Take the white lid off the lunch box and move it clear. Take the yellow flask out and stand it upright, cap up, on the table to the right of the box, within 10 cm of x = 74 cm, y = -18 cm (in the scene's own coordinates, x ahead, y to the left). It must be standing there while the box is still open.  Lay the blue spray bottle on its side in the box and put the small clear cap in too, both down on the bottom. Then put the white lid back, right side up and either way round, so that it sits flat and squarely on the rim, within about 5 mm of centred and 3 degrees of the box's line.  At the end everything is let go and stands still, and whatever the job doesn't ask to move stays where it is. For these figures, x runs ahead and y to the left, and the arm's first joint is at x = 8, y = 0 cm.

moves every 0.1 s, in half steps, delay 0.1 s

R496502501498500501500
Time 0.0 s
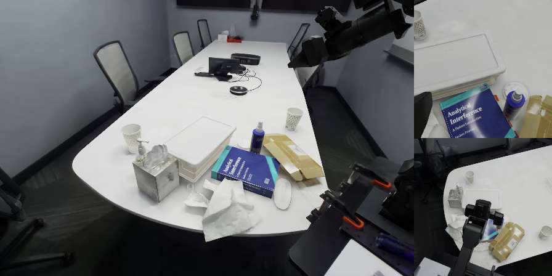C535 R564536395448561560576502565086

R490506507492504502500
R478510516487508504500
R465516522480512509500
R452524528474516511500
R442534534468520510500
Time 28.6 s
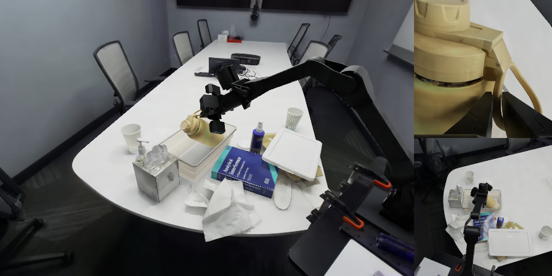C535 R497597430435562543489436576005

R521474519507506510495
R513476515507504508495
R513482515506504506495
R515480514506506506495
R513480513506504506495
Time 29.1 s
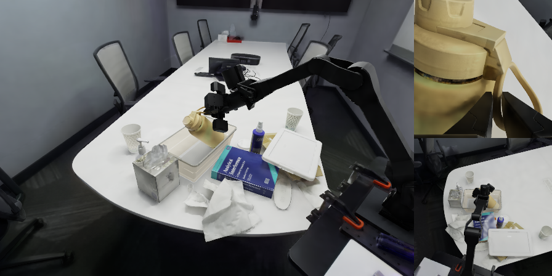C535 R501595432433557548495432574005

R513484513506504504495
R513486513506504504495
R512486511504504505495
R509480510503504503495
R506470506
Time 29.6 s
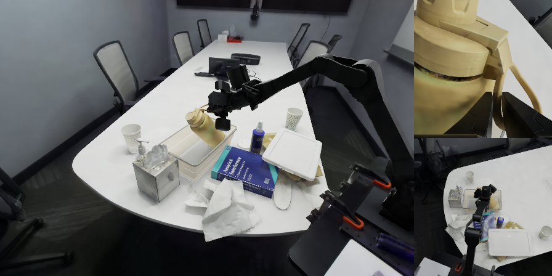C535 R504594434433554551499430572005

R504464505
R499460504
R496454501
R496450501504500505495
R496460501504500505495
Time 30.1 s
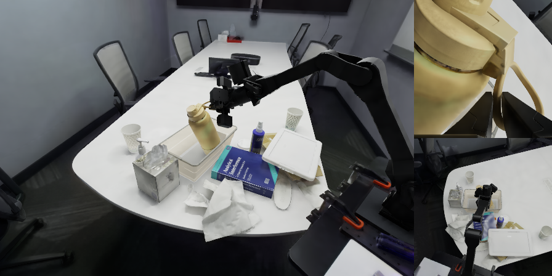C535 R506590435435556552499431572005

R497470503504500505495
R497478503
R497478503
R497478503
R497478503
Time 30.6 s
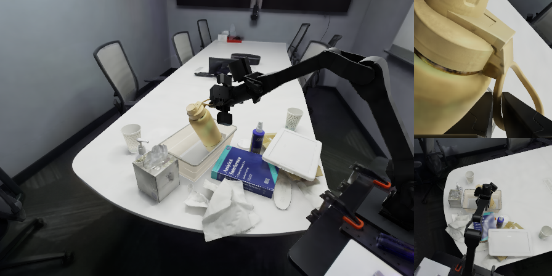C535 R505588435435555552499431572005

R499484503
R498492501
R498496501
hold
hold
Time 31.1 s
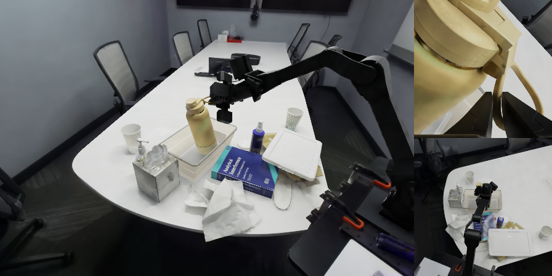C535 R505586435434553553500430571005

hold
hold
hold
hold
R502488499
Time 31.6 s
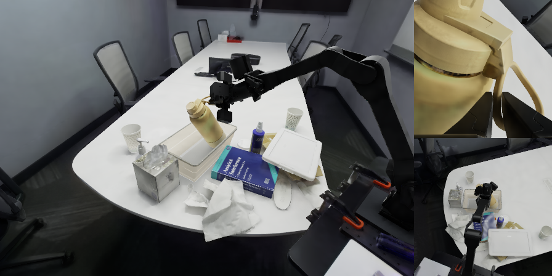C535 R505586436434553553501430571005

R503476501
R500468500
R501466502
R503470503
R503470503500502500495
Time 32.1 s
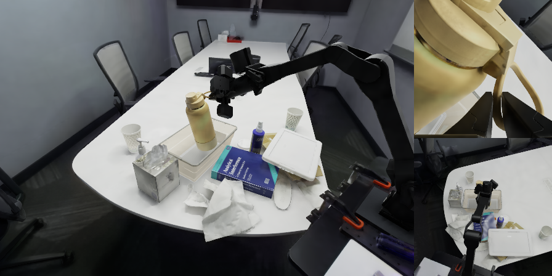C535 R505580436434553553500430571005

R503474501
R503472503
R504474505500502500495
R504470505
R504470505
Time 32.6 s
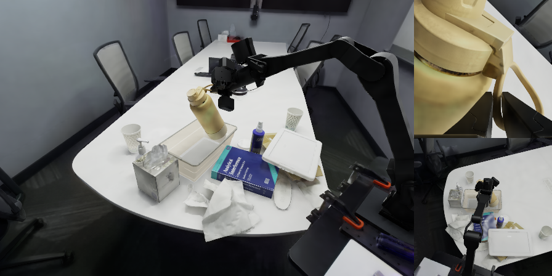C535 R506573437435553554502430571005

R504472505500502500495
R504470505
R504472507
R509478510500504500495
R513478515500506500495
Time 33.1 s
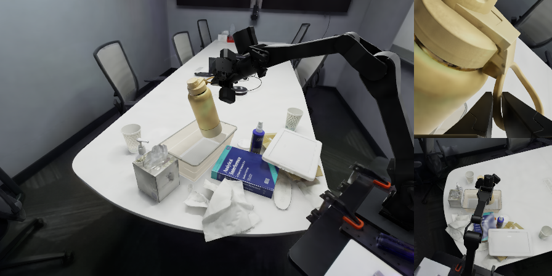C535 R507566438435553555502430571005

R516480516500508500495
R516478518500508500495
R515480514500506500495
R515478514500506500495
R512484511
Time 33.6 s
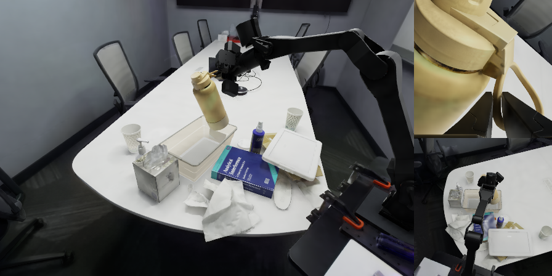C535 R511561442439553558507430571005

R515490514500506500495
R520496517500508500495
R523496520500508500495
R524498522500508500495
R523496520500508500495
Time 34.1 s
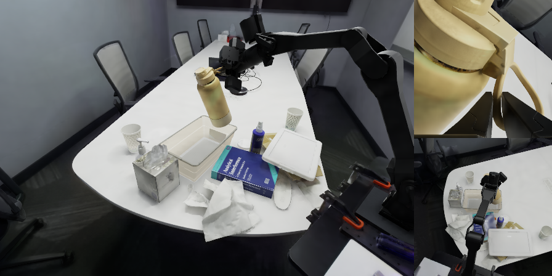C535 R515559446442553562511430570005

R523496520500510500495
R520494517500508500495
R518498515500508500495
R521500519500508500495
R523502520500508500495
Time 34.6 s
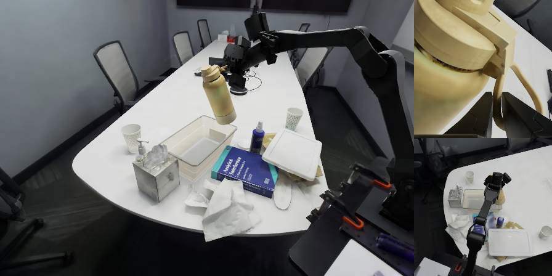C535 R521559450447553566515430569005

R526502521500508500495
R523502520500508500495
R523500520500510500495
R520502517500508500495
R519504519500508500495
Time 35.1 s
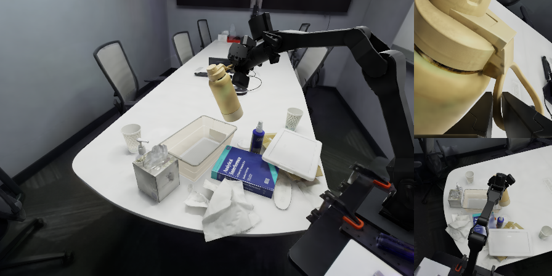C535 R526559455452553570521429568005

R519508521500508500495
R522508522500508500495
R521510520498508501495
R521508520500508500495
R521508520500508500495
